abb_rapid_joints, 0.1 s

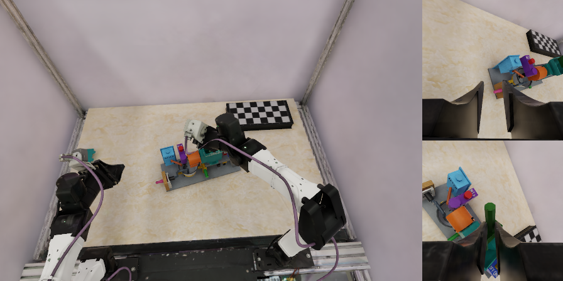R joints 33 86 72 -12 -15 -40, 378 -34 258, 57 70 -44, 81 -36 47, 14. L joints 2 39 31 -7 15 -26, 290 259 232, 94 -23 -26, -8 -87 48, 32. Camera -131 -43 983, 56 -3 -83, -6 -100 0
T_ROB_R: MoveAbsJ [33.1,86.3,71.7,-11.8,-15.3,-40.5], vmax, fine, tool0;
T_ROB_R: g_MoveTo 13.7;
T_ROB_L: MoveAbsJ [2.1,39.2,31.2,-6.7,15.1,-25.5], vmax, fine, tool0;
T_ROB_L: g_MoveTo 32.4;

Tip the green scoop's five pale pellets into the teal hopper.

T_ROB_R: MoveAbsJ [30.2,84.0,67.0,-6.8,-21.4,-35.7], vmax, fine, tool0;
T_ROB_R: g_MoveTo 0.0;
T_ROB_L: g_MoveTo 32.6;
